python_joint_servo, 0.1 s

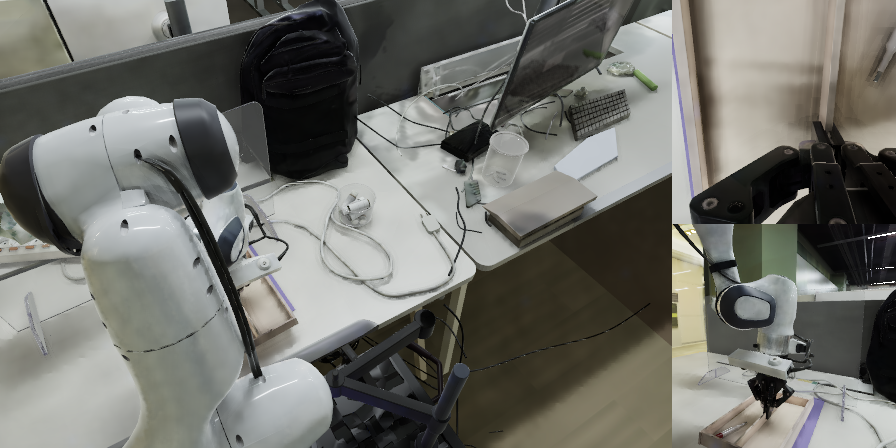R joints -1 21 -11 -143 28 160 -42, 428 -112 58, -3 9 -100, -5 99 9, 5. Camera -211 -25 981, 58 -33 -75, -50 -87 0
arm.servo_j([-0.017, 0.373, -0.197, -2.495, 0.492, 2.784, -0.733])
arm.gripper.move(0.005)

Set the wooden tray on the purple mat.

arm.servo_j([-0.073, 0.428, -0.135, -2.475, 0.564, 2.838, -0.804])
arm.gripper.move(0.000)
